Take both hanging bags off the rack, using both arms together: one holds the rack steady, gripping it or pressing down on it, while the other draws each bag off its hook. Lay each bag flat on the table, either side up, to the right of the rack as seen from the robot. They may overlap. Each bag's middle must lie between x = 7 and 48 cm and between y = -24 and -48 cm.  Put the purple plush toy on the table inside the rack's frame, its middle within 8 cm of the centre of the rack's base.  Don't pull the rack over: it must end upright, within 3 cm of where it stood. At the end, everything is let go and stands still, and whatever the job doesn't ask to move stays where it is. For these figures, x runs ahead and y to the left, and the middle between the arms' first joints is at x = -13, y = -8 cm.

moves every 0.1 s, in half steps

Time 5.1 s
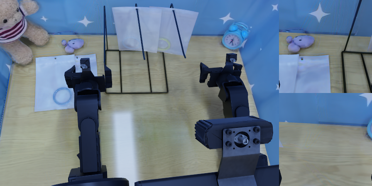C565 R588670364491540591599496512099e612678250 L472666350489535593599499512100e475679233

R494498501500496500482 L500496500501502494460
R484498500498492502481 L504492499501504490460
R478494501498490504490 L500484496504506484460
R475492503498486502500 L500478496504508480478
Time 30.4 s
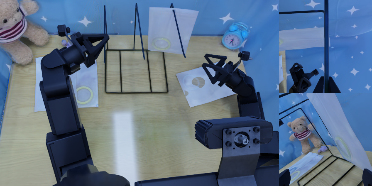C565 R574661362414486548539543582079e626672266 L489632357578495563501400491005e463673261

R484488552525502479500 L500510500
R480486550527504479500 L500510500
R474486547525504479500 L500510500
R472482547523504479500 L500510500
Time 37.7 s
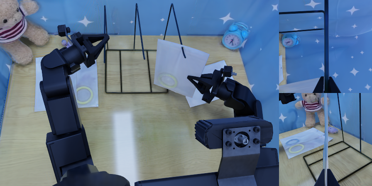C565 R557657339409506540541513590001e622676252 L489632357578495563501400491005e463673261

R508488438489498495500 L500510500
R505484444491498495500 L500510500
R504482452492498497500 L500510500
R503482456496496498500 L500510500
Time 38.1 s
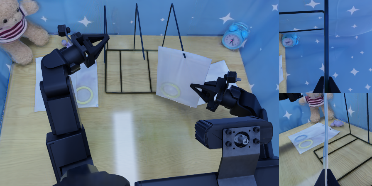C565 R558655331409511540541520589001e626674245 L489632357578495563501400491005e463673261

R503484460 L500510500
R504486464 L500510500
R504488466 L500510500
R505492472 L500510500
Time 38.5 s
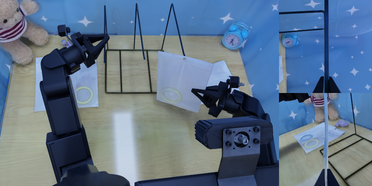C565 R557653326408511538540519590001e627673241 L489632357578495563501400491005e463673261

R507496477 L500510500
R509494477 L500510500
R511494479 L500510500
R509494479 L500510500
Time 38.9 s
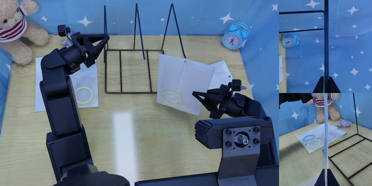C565 R558652323408511538540519590001e628672239 L489632357578495563501400491005e463673261

R508498485 L500510500
R507500489 L500510500
R507500493 L500510500
R507500493 L500510500
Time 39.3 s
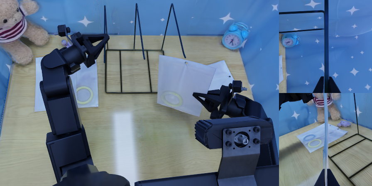C565 R558652322408511538540519590001e628672238 L489632357578495563501400491005e463673261

R507500493 L500510500
R505502495 L500510500
R502500496 L500510500
L500510500
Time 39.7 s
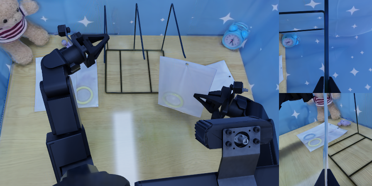C565 R559652321408512538540519590001e629671236 L489632357578495563501400491005e463673261

L500510500
L500510500
L500510500
L500510500
L500510500
L500510500
R511522491486506498500 L500506500498500500538
R522546483474510497500 L500504500498500500538
R529550479469510502500 L495500495498500500528
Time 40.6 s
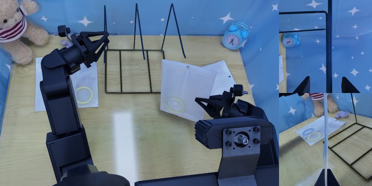C565 R561657319410516541544529585001e630670231 L489633357578496563501400493037e462673260

R531540490467514508500 L489496489500500500508
R536538504467518510500 L467496472
R534534506468518512500 L449498455
R533534514468518512500 L436508460503496508525
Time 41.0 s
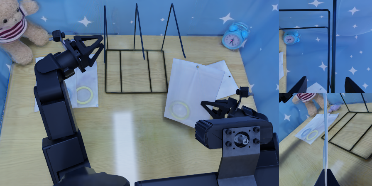C565 R568661319414519547550550571001e631667224 L484635353578496563500400494047e460673256

R532534516466520514500 L441510471508494517525
R532532518468522516500 L449520486507492523513
R530528520470522516500 L448532494505490529500e450482464
R527528524472524517500 L447540502504490531500e448480467
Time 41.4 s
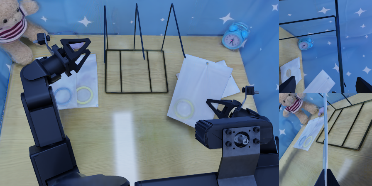C565 R575665322419521555552569550001e629667221 L474638351574505567517402487065e453671250

R527526525472524517500 L451548508506490535500
R525528523472526517500 L458552515504490533500
R525526525476526515500 L460556517504492535500
R521520525478526517500 L457556519503492539500
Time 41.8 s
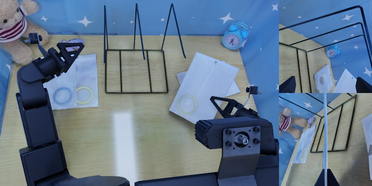C565 R581670327428525565551582526001e624668219 L466648355565519573544411484065e447668248

R521520529478528517500 L457558521502490536500
R520516531480530516500 L463556524504494535500
R518510532482530516500 L461556525504494537500
R516502536486530516500 L458554529502492536500
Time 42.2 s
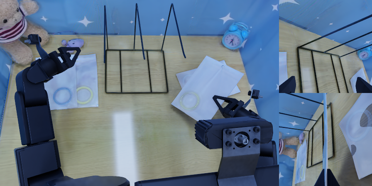C565 R586676331440531574545589499001e616671219 L458661360553533578567427485065e443665248

R515504538486530514500 L460550531502494536500
R513508538486530514500 L461544536501496538500
R513508538488532515500 L461538540503496539500
R512512538488532513500 L463536538504496537500
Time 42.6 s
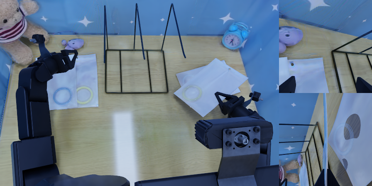C565 R591680337455537582534591478001e607674222 L452673366539546580586450487065e439662251

R510512535488530513500 L465540536500498536500
R508514537489528511500 L467536536499500538500
R504516535491526509500e470512533 L467528536500500536500
R497512526495516507500e491508523 L479510526499500522500
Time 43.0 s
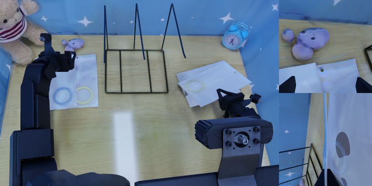C565 R594683342471541586522591464001e600677226 L447682372526555579595473488065e437659256

R487516521495510507500 L483508522500502518500
R491520523493512507500 L481506524501502522500
R489520525493512507500e489508525 L481506524498502520500
R489518521495510505500e500504518 L484498518500502514500
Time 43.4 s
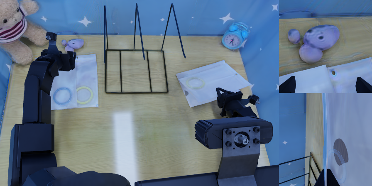C565 R595685344478543587516590459001e598677228 L446687376520559578598485487065e436658260

R482514512 L484494518500500514500
R491510511 L484496516500500514500
R493508509 L490492517501502512500
R493508509e523500509 L488494517501502512500
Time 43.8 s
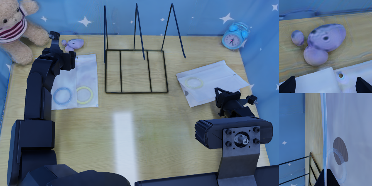C565 R594686345478543588514590459001e599677229 L445689377515562577599493486065e436657263

R493508509e529500510 L490494517501502512500
R493510505 L488494517501502512500
R494510503 L490488513501502506500
R496504503 L491484509
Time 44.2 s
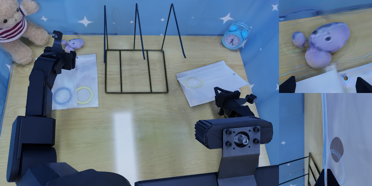C565 R594687345477544587515590459001e602677229 L444691379513564576599498485065e436656265

R496502503 L491482507
R496500503 L491482507
L491480507
L491480507
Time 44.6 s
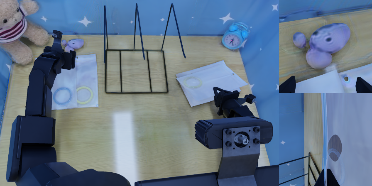C565 R593687346477544587515590458001e602677229 L444690379512564576599499485065e436656265

L491484507
L496490503
L500494502
hold
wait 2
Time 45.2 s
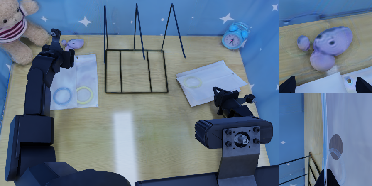C565 R593687346477544587515590459001e602677230 L443689380512563577599500485065e435655265

R500498500500500500540
R500498500500500500540
R500498500500500500537
R500498500500500500518
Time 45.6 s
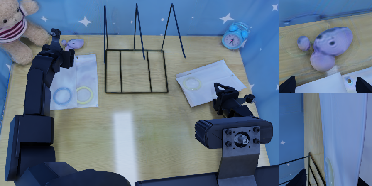C565 R593687346477544587515590458046e602677230 L443689380512563577599500485065e435655265

R500498500500500500507
hold
hold
hold
R503498492502500500531
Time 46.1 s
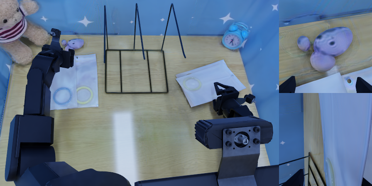C565 R593687346477544587514590458055e602677229 L443689380512563577599499485065e435655265

R504498484500500500531
R513502461496500498518
R517498442494500497500e525482445
R526500423492502497500e527474429
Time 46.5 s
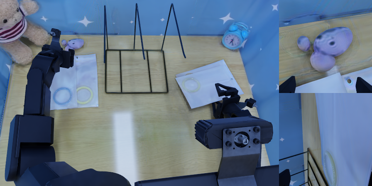C565 R594687339476546586514589456079e604676224 L443689380512563577599499485065e435655265

R532494423493500493500
R522492448495500495500
R519472456503498490500
R520456452512496487500
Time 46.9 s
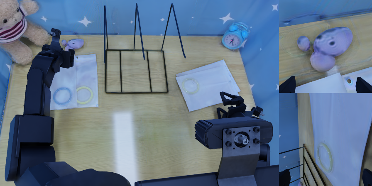C565 R596684330476547585518588457079e607672215 L443689380512563577599499485065e435655265

R523446444516492484500
R520444452516492482500
R515460476512496487500
R510482487505500495500
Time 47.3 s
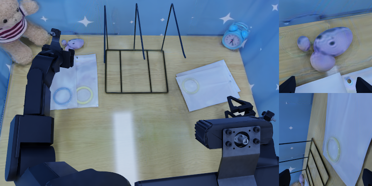C565 R598676324476540588526590466079e610667206 L443689380512563577599499485065e435655265

R509498493
R509500491
R509500491
R509500491
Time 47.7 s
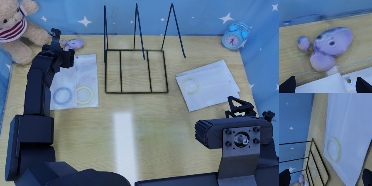C565 R598676324476540588526590466079e610666206 L443689380512563577599499485065e435655265

R505500493
R502498496
hold
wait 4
L504518517
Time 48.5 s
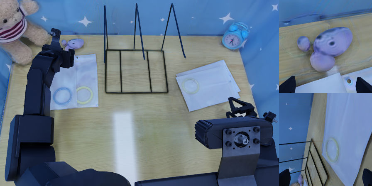C565 R599676323477540588527590466079e610666205 L443688380512562577599500485065e435655266

L506534533
L505556541
L513574538492498499500
L514562518492500499500
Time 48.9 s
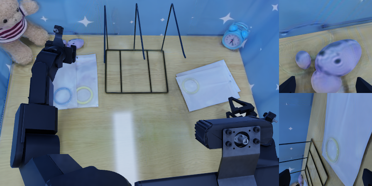C565 R599676323477540588527590466079e610666205 L444694388512561578599500485065e437653273

L509548507492500499500
L501542504
L501532504496498500495
L510526499496500500495
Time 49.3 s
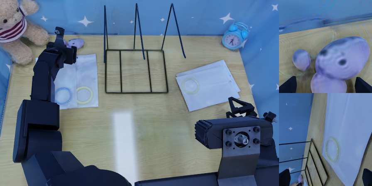C565 R599676323477540588527590466079e610666205 L443697390511562578599500485062e438652276

L513522496496500500492
L509520495496500500492
L511520495496500500492
L509520495496500500492
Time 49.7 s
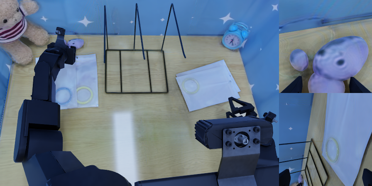C565 R599676323477540588527590466079e610666205 L444698390512562578599500485049e439653276

L509516495496502500492
L502512496498500500492
L498508498498500500492
L502506496498500500492
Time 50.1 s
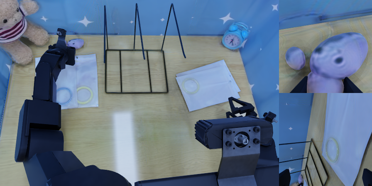C565 R599676323477540588527590466079e610666205 L444699389512563577599500485036e439653277

L502502498500500500492
L502500500500500500492
L502498502500500500492
L502500500500500500492
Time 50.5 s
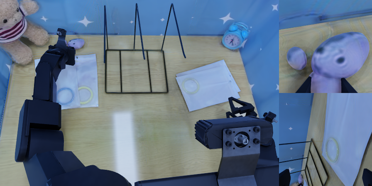C565 R599676323477540588527590466079e610666205 L444699390512563577599499485030e439653277

L502502498500500500495
L502500500500500500495
L496478498500500500506
L491460493
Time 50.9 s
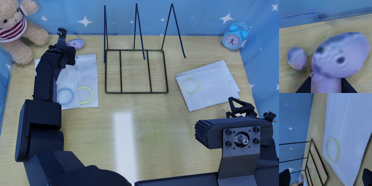C565 R599676323477540588527590466079e610666205 L445698389512564576599499485030e439653276

L483442490
L474440485
L469462486
L483482494
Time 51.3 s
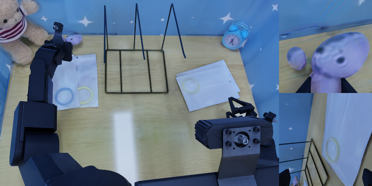C565 R599676323477540588527590466079e610666205 L443690388512563577599500484030e437652274

L493496495
L495500493
L495498493
L495498493
L493498495
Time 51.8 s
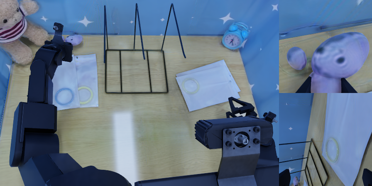C565 R599676323477540588527590466079e610666205 L443690388513563577599499484030e437652274

L492498497
L492498499
L496498500
hold
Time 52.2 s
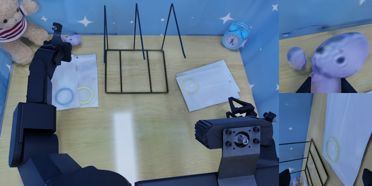C565 R599676323477540588527590466079e610666205 L443690388512563577599500485030e436653273

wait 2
L512498487
L525496477
L548496468
L562492467502504500500
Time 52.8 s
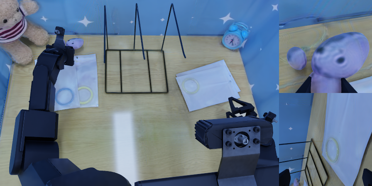C565 R599676323477540588527590466079e610666205 L446690382510564576599500486030e437656268

L576488469502506500500
L582490470
L569492482
L571496482
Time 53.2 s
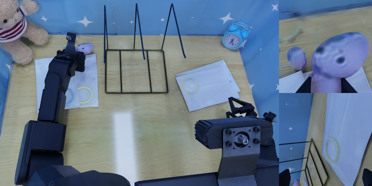C565 R599676323477540588527590466079e610666205 L457689377511564576599500486030e440660262

L571496478
L577500477
L585502478500506498500
L581500478
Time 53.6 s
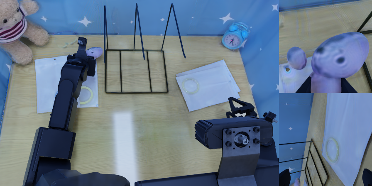C565 R599676323477540588527590466079e610666205 L467689372510564576599501486030e445664260

L581498480
L587502478
L585500480
L581500482
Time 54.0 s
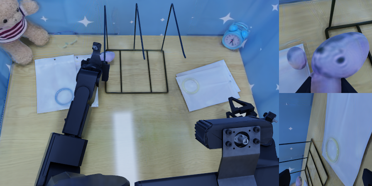C565 R599676323477540588527590466079e610666205 L481689368510564576599501486030e452669258

L585502484e555528495
L583504482e557528493
L580504486
L578506485
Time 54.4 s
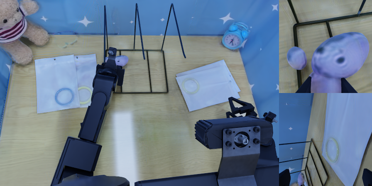C565 R599676323477540588527590466079e610666205 L494690365511564576599500485030e461673256

L576510487
L570510486
L566512488
L551512492502500500500
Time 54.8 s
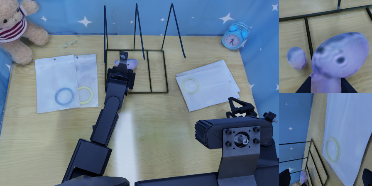C565 R599676323477540588527590466079e610666205 L503692363511564576599501486030e467675256

L554516490
L543516493
L529518497
L520524498
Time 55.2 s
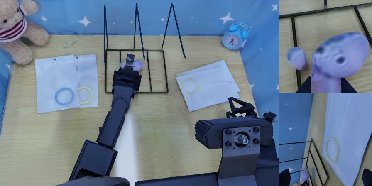C565 R599676323477540588527590466079e610666205 L508693362511563577599500486030e470676255

L527528495
L529526493
L525524497
L520518498
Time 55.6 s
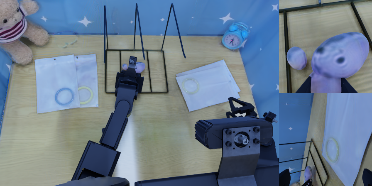C565 R599676323477540588527590466079e610666205 L511696361511563577599500485030e472677255

L516520498
L514522498
L512526497
L513520496
